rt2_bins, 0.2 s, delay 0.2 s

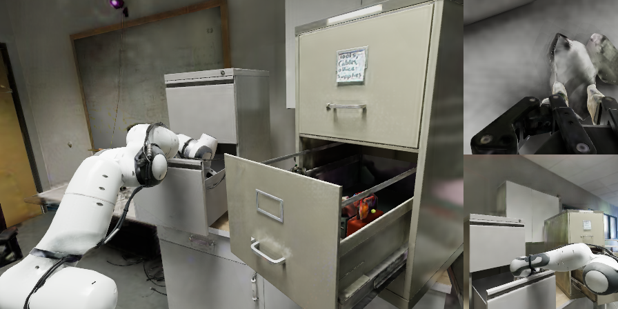R 643 265 85, -28 30 -91, 32 92 21, 30. Camera -171 -562 602, 80 54 -24, 55 -83 -6

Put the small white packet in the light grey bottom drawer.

0 128 128 128 128 128 128 93
